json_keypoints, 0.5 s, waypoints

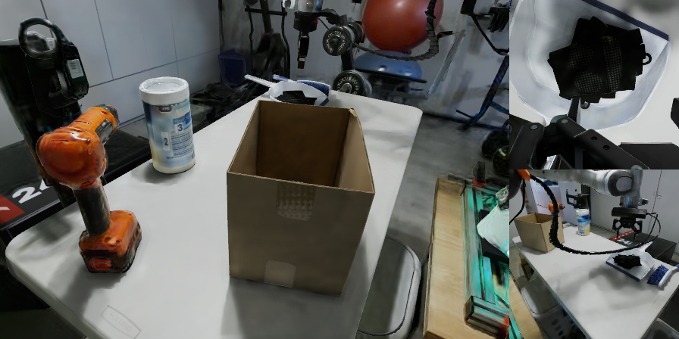R 684 -262 162, 2 -1 -100, -40 92 -2, 87. Camera 305 753 434, 39 -73 -56, -87 -49 3
{"arm": {"points": [681.5, -260.4, 282.2, 705.0, -310.7, 163.1, 662.7, -212.3, 161.3]}}

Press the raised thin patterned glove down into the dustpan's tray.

{"arm": {"points": [646.1, -248.2, 314.2, 668.3, -297.5, 194.3, 624.6, -198.8, 194.2]}}
